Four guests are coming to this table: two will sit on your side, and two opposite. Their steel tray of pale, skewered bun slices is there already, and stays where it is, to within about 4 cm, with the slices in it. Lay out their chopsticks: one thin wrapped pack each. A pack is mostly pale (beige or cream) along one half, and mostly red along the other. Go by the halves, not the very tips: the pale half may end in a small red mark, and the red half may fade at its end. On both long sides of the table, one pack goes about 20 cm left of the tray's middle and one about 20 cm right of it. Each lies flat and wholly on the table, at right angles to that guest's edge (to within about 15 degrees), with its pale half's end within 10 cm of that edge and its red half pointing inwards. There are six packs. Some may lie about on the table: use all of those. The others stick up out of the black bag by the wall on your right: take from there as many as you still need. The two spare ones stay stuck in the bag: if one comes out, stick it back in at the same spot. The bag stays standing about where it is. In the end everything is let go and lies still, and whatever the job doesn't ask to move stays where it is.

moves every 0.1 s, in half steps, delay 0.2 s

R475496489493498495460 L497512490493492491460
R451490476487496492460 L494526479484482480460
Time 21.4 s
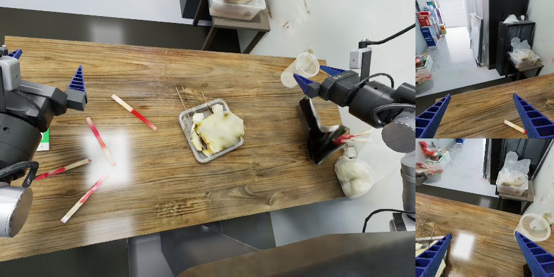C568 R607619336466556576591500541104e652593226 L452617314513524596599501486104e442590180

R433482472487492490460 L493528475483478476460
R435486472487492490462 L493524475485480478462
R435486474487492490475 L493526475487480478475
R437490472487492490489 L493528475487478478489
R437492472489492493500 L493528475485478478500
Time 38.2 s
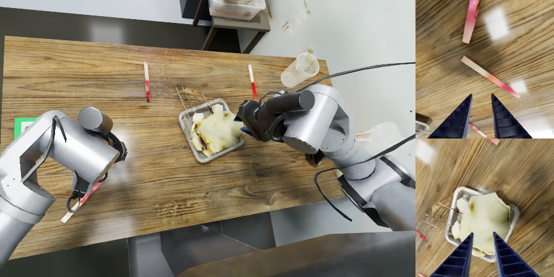C568 R567654301496595530570524433033e627600255 L475672280503599516405498531033e440595209

R457486455488522513500e483502510 L473500438494512503500
R459486457490524513500e488496515 L473500438496512503500
R463486459491522509500 L473502438496512503500
R459488455489522509500 L475504437494512503500
R455486454491522511500e481502508 L475506439494512501500
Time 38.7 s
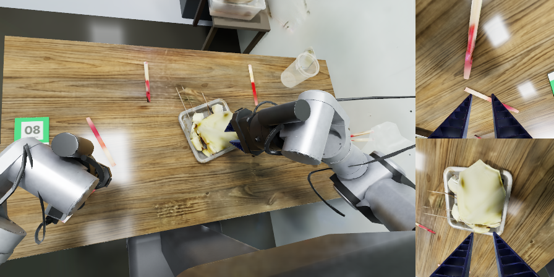C568 R557651289493597521551522417033e623601257 L468672265503599511409498542033e435588198

R459488455491522511500e489496511 L475510441494514501500
R461486457491520511500 L473512440494512503500
R475492473493512507500 L484508464496506502500
R479492475495510505500e496492516 L488508468496506502500
R477492473493516505500e497486522 L484508466498508502500
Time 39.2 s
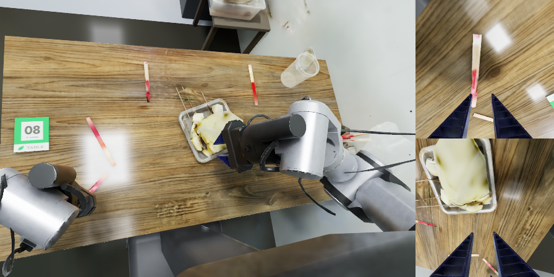C568 R547648278488598514531517407033e617603257 L461674250501600505415498552033e431580190

R475490475495512505500 L482510462496508502500e501488476
R486494486498506504500 L490506481e504498484
R488496486498504504500e502486518 L494506485498502502500
R488496484496508503500e505480525 L492506483
R489494491498506502500 L492506481498504500500
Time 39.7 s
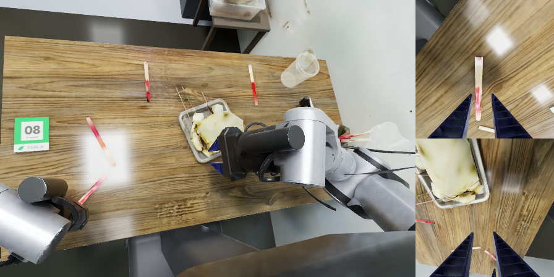C568 R542646272485598511521514403033e615602259 L458676243500600502418499557033e431577186

R489496491 L492504485
R489496491498504502500e501482522 L492504487
R489496491498504504500e507474529 L493504487500502502500
R495496495500504502500 L491504489
R493496491 L495504489498504500500
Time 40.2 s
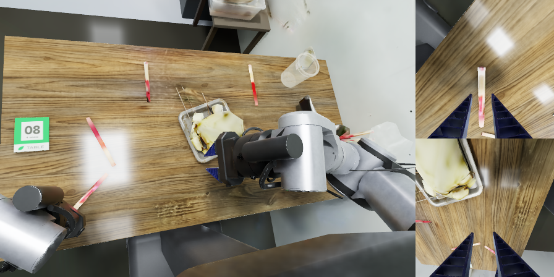C568 R539645269483598509515511402033e616599264 L457678239500600501419499559033e431575184

R493498493498502502500e501476524 L495504491
R494498497e505476523 L496502498
R503500506
hold
hold
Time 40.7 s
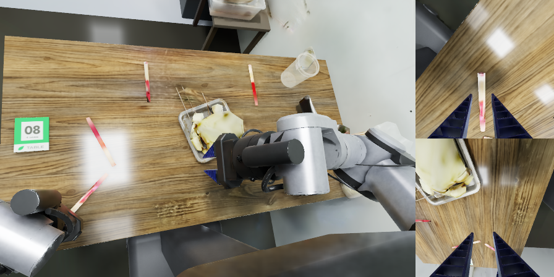C568 R538645268482598508513510401033e617595268 L456678237500600501420499561033e431574183

L498510498500500502494
L500522500500502500494
L502522500500502500494
L500516502
L502510500500498500495
L502506502
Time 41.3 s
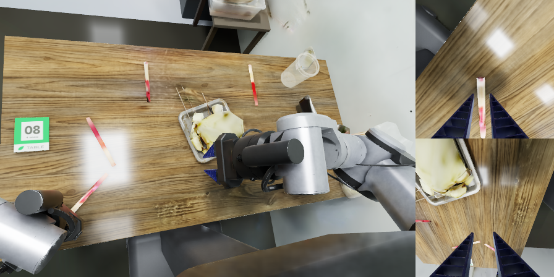C568 R538645268482598508513510401033e617594268 L455682237499600500421499561026e431576183

L502504502500500498494
L500504502
L500504502500500500494
hold
L502502500500500500482
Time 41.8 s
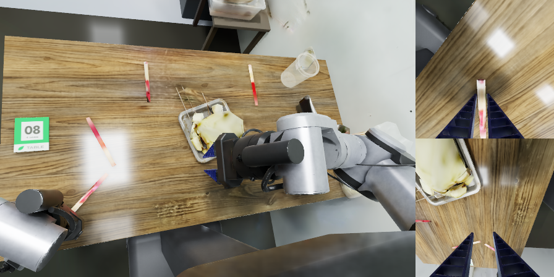C568 R538645268482598508513510401033e617594268 L456683237500600500421500561018e432577183

L500504502502500500483
L500502502502500500489
L500502502502500500489
L500502502500498500489
hold
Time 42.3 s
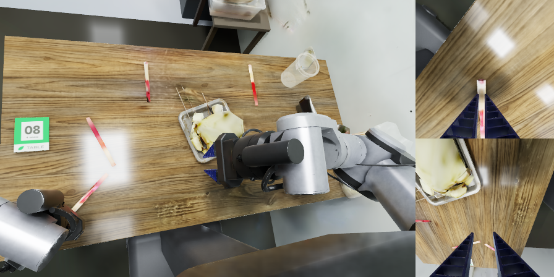C568 R538645268482598508513510401033e617594268 L456683236500600500421500561011e432578183

L498460502
L500420502
L500442504
L502482502
hold
